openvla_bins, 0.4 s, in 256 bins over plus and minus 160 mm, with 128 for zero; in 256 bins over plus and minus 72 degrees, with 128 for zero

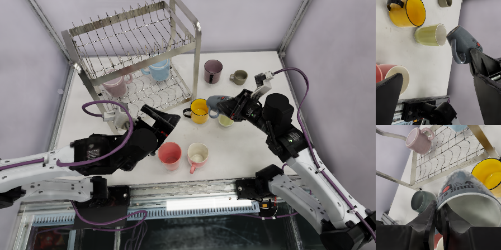R 113 -71 708, -62 -57 54, 65 2 76, 8. L -61 3 650, 34 -56 76, 50 -57 -65, 90. Camera 857, 0 -47 -88

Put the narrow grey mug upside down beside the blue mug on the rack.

89 158 88 130 81 125 0 136 128 99 128 156 126 255
